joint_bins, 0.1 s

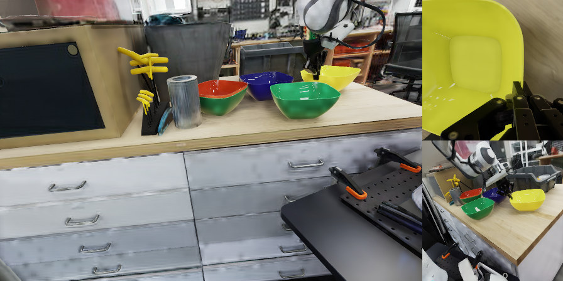R joints -5 9 -8 -129 -31 143 -2, 547 -173 79, 8 -35 -93, -20 91 -36, 3. Camera -96 566 300, 82 -33 -47, -41 -91 -8

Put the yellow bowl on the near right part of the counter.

128 122 128 126 129 124 126 0
